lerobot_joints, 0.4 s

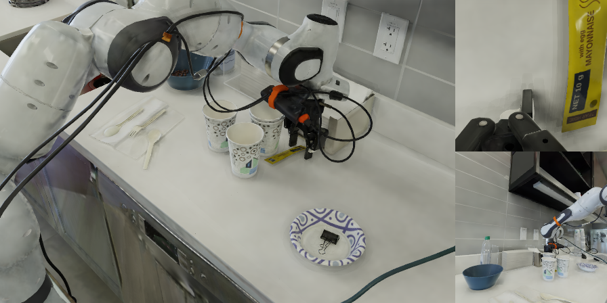R joints -3 42 -5 -82 4 120 4, 703 -86 9, -7 0 -100, 21 98 -1, 59. Camera -94 -645 782, 54 56 -63, 72 -70 -1
{"j1.pos": -2.8, "j2.pos": 41.8, "j3.pos": -5.4, "j4.pos": -81.6, "j5.pos": 4.1, "j6.pos": 120.4, "j7.pos": 3.7, "grip.pos": 67}

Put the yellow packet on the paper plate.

{"j1.pos": -3.3, "j2.pos": 40.9, "j3.pos": -4.9, "j4.pos": -82.9, "j5.pos": 4.5, "j6.pos": 120.9, "j7.pos": 3.2, "grip.pos": 17}
